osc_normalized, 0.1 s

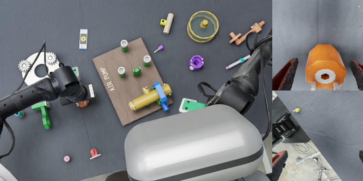R 170 -134 173, -11 9 -99, 80 -58 -14, 91. L 357 217 26, -4 1 -100, -4 -100 -1, 67. Camera 166 75 1037, 17 -5 -98, -26 -96 0

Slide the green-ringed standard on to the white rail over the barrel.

[0.000, 0.000, 0.000, 0.000, 0.000, 0.000, -1.00, -0.002, -0.003, 0.106, -0.002, 0.002, -0.005, -0.48]
